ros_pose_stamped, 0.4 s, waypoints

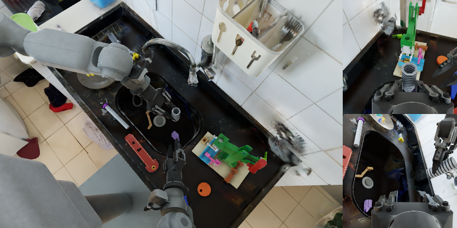R 406 -48 317, 59 65 -48, 67 -7 74, 43. L 474 17 372, 26 -66 -71, -93 -36 0, 28. Camera 293 -157 1080, 23 25 -94, 73 -68 0
right_pose: {position: {x: 0.4063, y: -0.0476, z: 0.3166}, orientation: {x: 0.526, y: 0.681, z: 0.507, w: 0.043}}
right_gripper: {position: 0.0434}
left_pose: {position: {x: 0.4736, y: 0.0167, z: 0.3718}, orientation: {x: 0.762, y: -0.522, z: 0.316, w: 0.216}}
left_gripper: {position: 0.0278}

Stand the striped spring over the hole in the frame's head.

right_pose: {position: {x: 0.4064, y: -0.0477, z: 0.3166}, orientation: {x: 0.526, y: 0.681, z: 0.507, w: 0.043}}
right_gripper: {position: 0.0443}
left_pose: {position: {x: 0.5410, y: -0.1157, z: 0.3883}, orientation: {x: 0.710, y: -0.592, z: 0.294, w: 0.242}}
left_gripper: {position: 0.0000}
